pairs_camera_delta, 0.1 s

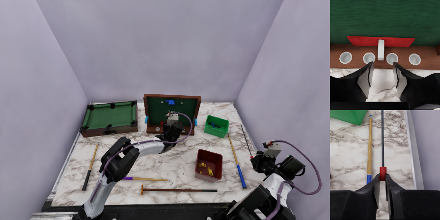R 460 257 778, 3 -28 96, 100 3 -2, 13. L 40 122 952, 5 -39 92, 100 1 -5, 39. Camera 840, 1 -68 -73

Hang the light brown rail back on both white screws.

R: position x=+0 y=+0 z=+0 grip=-13 | L: position x=-18 y=-3 z=-29 rotation rx=-4.2 ry=-0.4 rz=-10.8 grip=+1
